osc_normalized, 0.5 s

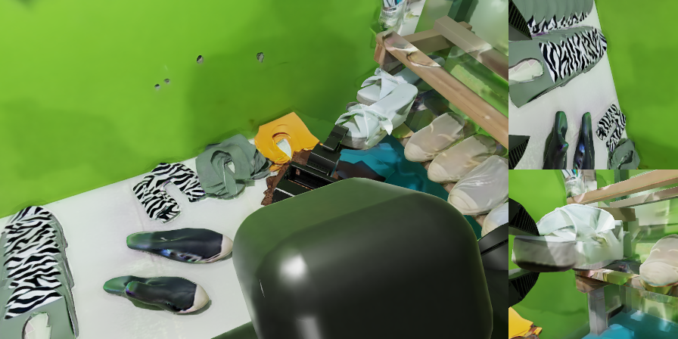R 454 -304 207, 62 -77 -14, -5 14 -99, 35. L 264 428 225, 74 -34 -58, -41 -91 2, 94. Camera -21 105 805, 59 -25 -77, -39 -92 0

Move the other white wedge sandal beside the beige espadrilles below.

[0.227, -0.577, 0.003, 0.070, 0.005, -0.289, 1.00, 0.000, 0.000, 0.000, 0.000, 0.000, 0.000, -1.00]
